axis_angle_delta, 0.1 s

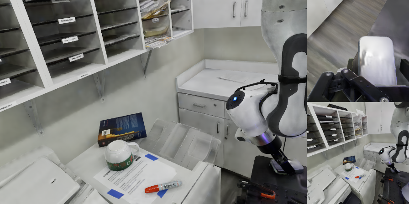R 86 -266 31, -51 -25 -82, -45 89 0, 79. Camera 174 400 622, 49 -75 -46, -87 -48 -13

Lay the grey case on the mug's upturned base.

position: 0.1 0.0 0.1; rotation: -0.65 0.37 0.66 0.3; gripper: 7.5
